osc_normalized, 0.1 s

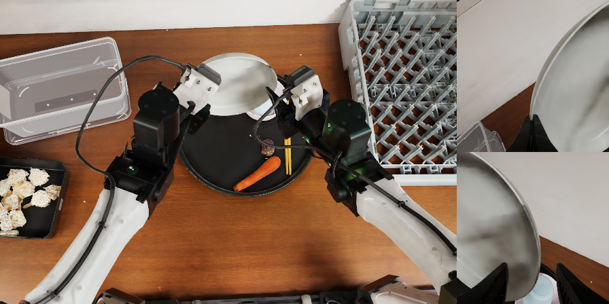R 409 -72 256, 86 47 -19, 50 -86 12, 40. L 413 100 285, 92 -24 -30, -36 -81 -46, 2. Camera 28 47 893, 37 -2 -93, -5 -100 0

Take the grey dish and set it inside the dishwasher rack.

[0.016, 0.007, -0.004, 0.000, 0.000, 0.000, 0.15, 0.000, 0.000, 0.000, 0.000, 0.000, 0.000, 1.00]
